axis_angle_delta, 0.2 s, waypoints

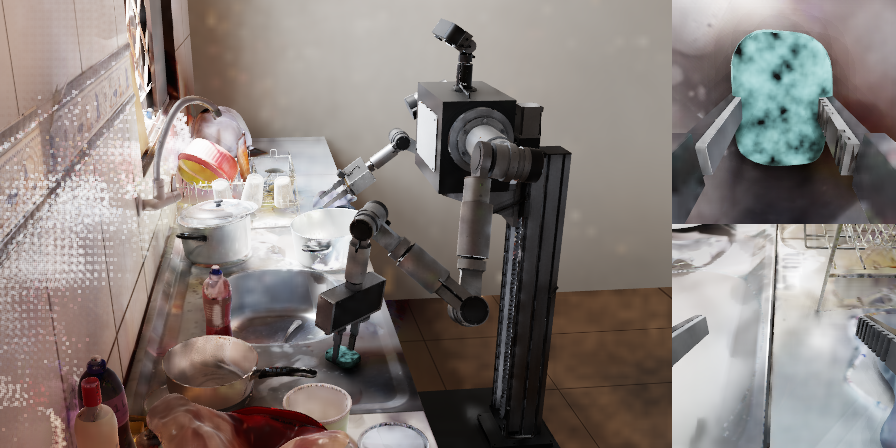R 320 -396 91, 81 2 -59, 2 -100 0, 92. L 358 448 19, 11 -14 -98, -77 -64 0, 41. Camera 519 1838 828, -10 -93 -34, -99 10 0

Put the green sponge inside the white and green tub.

right rotation: 0.94 0.34 0.07 0.1
left position: 0.2 0.6 2.1; rotation: 0.19 0.79 -0.58 0.1; gripper: 0.0
